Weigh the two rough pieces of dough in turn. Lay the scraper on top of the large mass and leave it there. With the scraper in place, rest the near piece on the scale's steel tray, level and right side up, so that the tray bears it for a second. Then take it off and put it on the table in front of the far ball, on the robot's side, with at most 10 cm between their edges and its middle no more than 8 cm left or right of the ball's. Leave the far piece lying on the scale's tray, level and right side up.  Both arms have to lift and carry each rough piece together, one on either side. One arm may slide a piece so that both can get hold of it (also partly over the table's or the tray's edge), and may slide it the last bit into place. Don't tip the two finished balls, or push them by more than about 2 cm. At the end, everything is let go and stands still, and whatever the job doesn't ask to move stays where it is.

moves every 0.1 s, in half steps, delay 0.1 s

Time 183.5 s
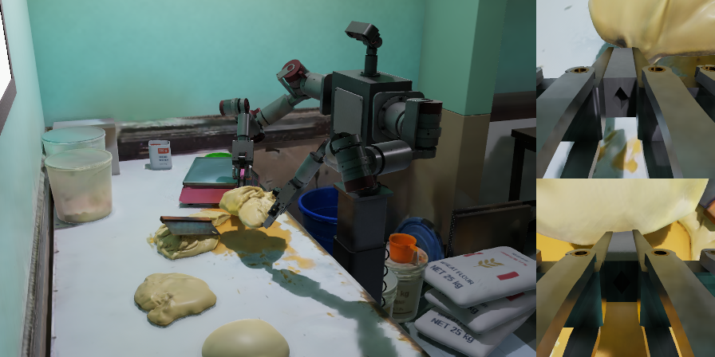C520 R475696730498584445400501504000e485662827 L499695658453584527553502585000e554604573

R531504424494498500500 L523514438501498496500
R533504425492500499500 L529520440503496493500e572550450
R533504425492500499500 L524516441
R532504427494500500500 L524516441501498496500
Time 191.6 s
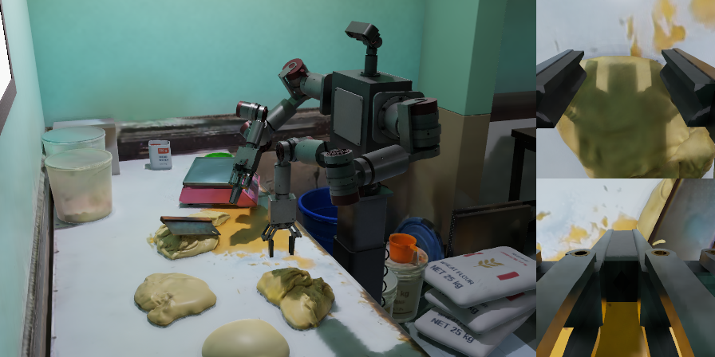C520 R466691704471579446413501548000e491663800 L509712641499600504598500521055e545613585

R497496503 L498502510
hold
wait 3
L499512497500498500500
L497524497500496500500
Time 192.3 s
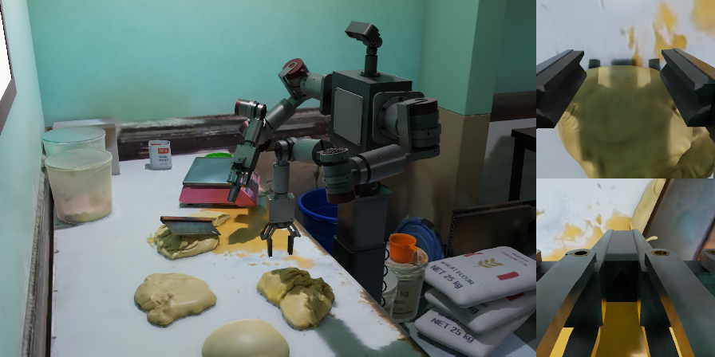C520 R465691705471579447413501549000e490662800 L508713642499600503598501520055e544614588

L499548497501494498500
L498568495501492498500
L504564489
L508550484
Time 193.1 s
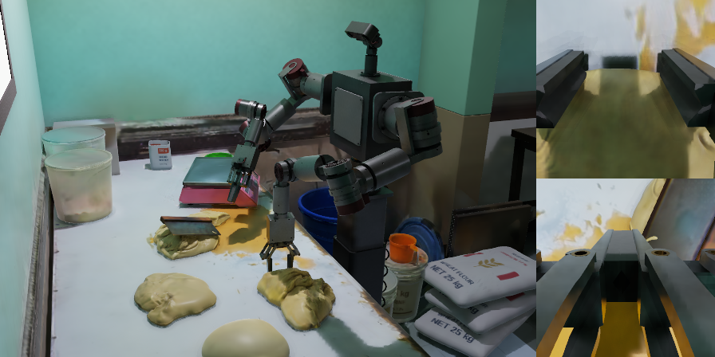C520 R465691705471579447413501549000e490662800 L510727636499600505597500524055e548621584

L523500438
L526500437e543506448
L528502431e548506447
L530504432
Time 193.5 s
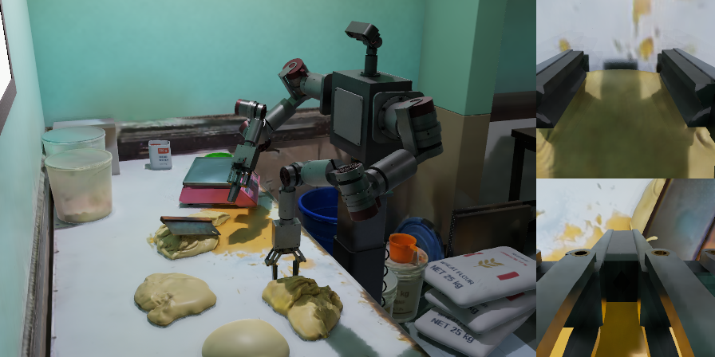C520 R465691705471579447413501549000e490662800 L514727624499600505597500523055e556621574

L528502431
L528500431
L526500437
L521500444
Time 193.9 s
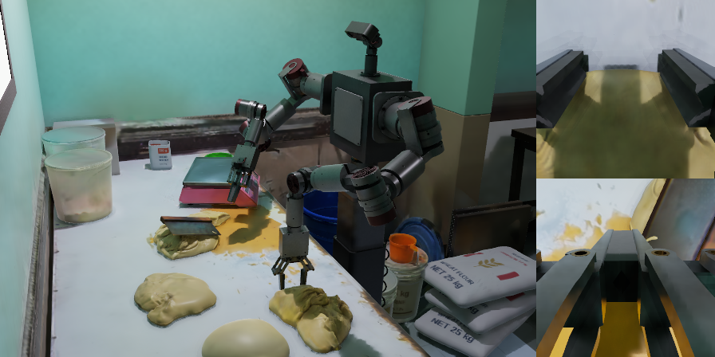C520 R465691705471579447413501549000e490662800 L519727612499600504597500524055e564620566

L517500455
L513500464
L511502476
L508502484
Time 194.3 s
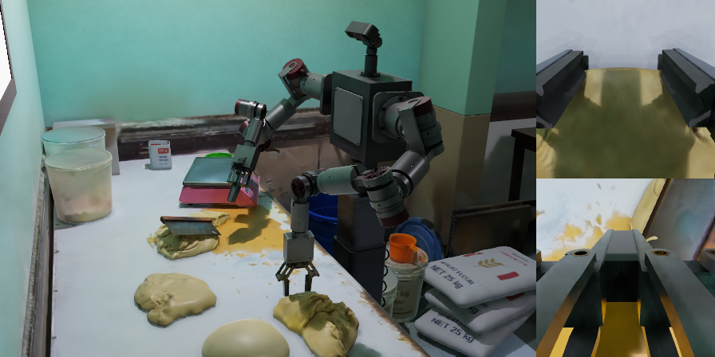C520 R465691705471579447413501549000e490662800 L522727605499600504597500525055e569619562

L504500491
L502500494
L503500497
L503502497
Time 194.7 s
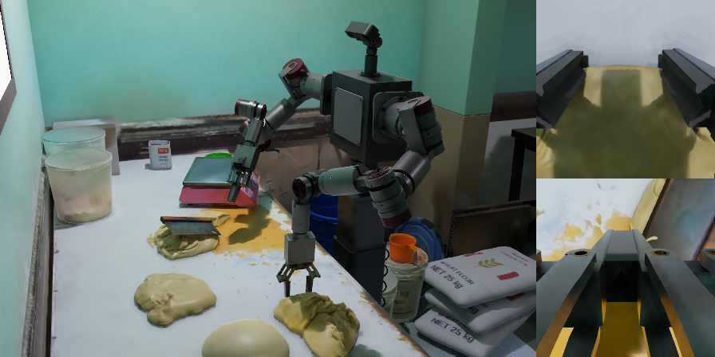C520 R465691705471579447413501549000e490662800 L522727604499600504597500525055e569619562

L501502496
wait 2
L503500497
L499496504
L494492511
L474488522503494503460
L455482534506490507460
L424480544512484513460
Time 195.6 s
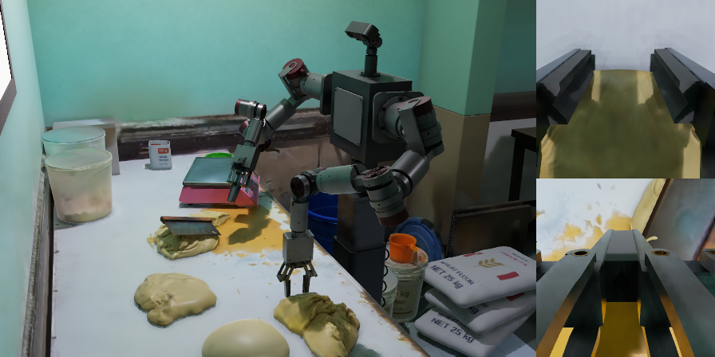C520 R465691705471579447413501549000e490662800 L518725606497600505596501529026e567619563

L397482551516480519474
L381486549517474523490
L371488548518470526500
L369488547517472528500
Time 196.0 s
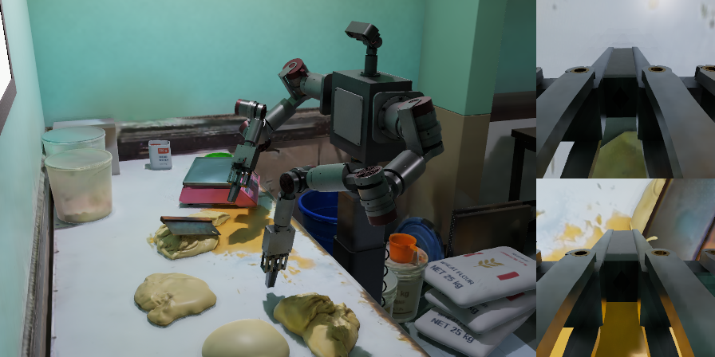C520 R465691705471579447413501549000e490662800 L494722616479597515587512548000e563621568

L368488549517474530500
L373490548514476531500
L371492548512474530500e475548548
L373492548508478529500e471552560
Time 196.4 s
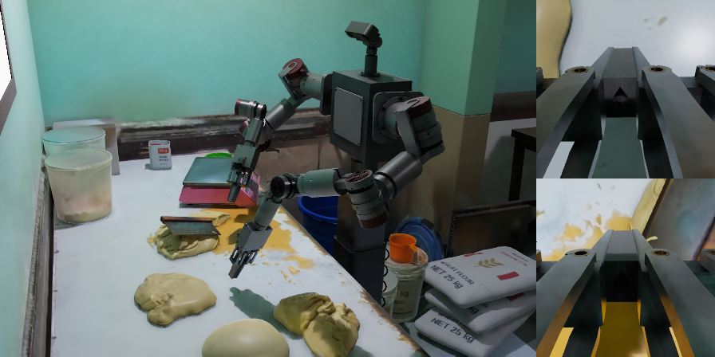C520 R465691705471579447413501549000e490662800 L465719625454587517570524568000e557627576

L376494552506478530500
L375492554505478532500
L373490555503480533500
L389492552500484528500
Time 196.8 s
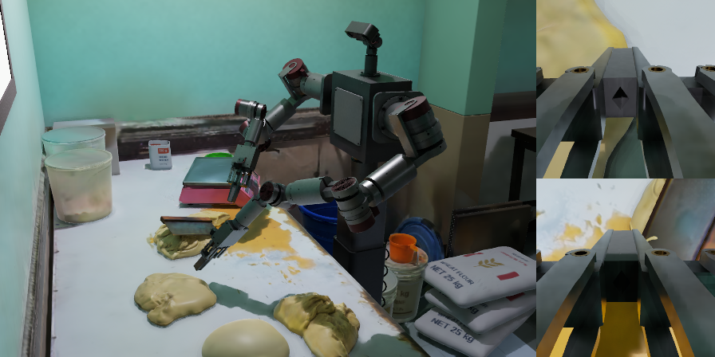C520 R465691705471579447413501549000e490662800 L436717632432573509548535580000e551637592

L404494551498488523500
L432496539498492516500
L458496533498496510500
L481498516
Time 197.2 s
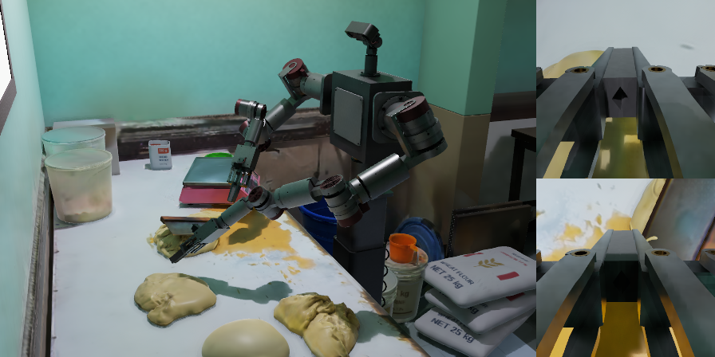C520 R465691705471579447413501549000e490662800 L421716639423564503537541583000e547641609

L496498509
hold
hold
hold
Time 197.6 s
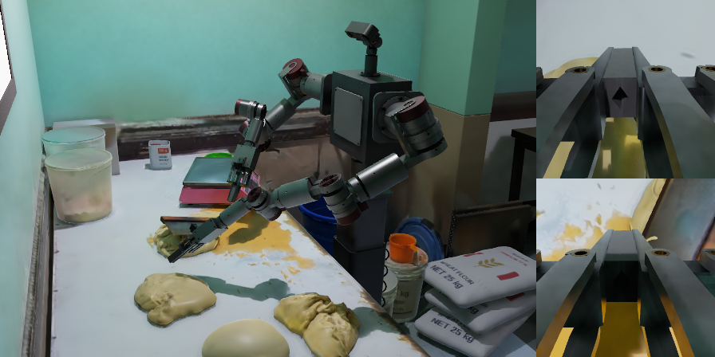C520 R465691705471579447413501549000e490662800 L421716640423564503537541583000e546642613

hold
L500510500
L501522498
L504536500
L506546500
L507538503
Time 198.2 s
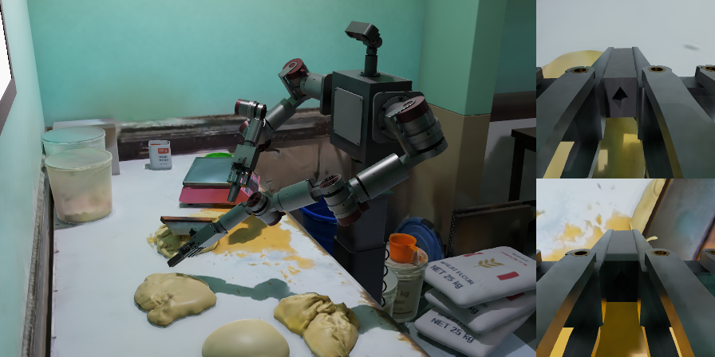C520 R465691705471579447413501549000e490662800 L421722639423563502536541583000e547644615

L507528505
L504516501
L504510501
L501506503
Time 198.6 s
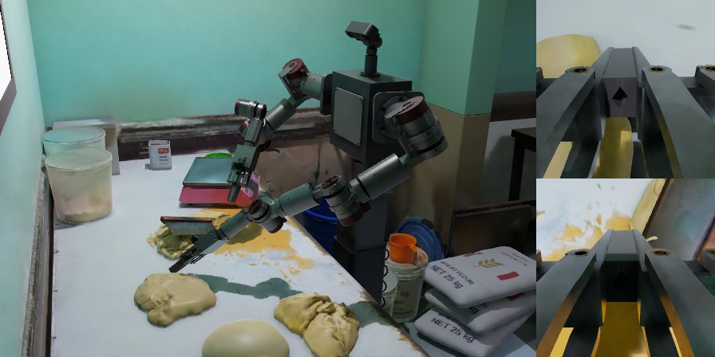C520 R465691705471579447413501549000e490662800 L422725639423563503537541583000e548646619

hold
hold
hold
hold
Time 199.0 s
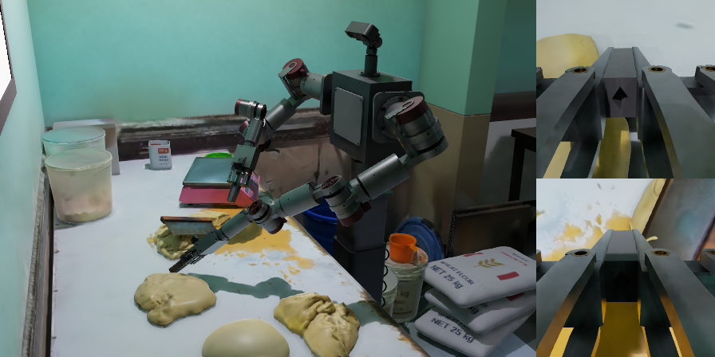C520 R465691705471579447413501549000e490662800 L422726639423563503537542583000e548646620

L503502499
L503504499
L503504499
L502504501
L503504499
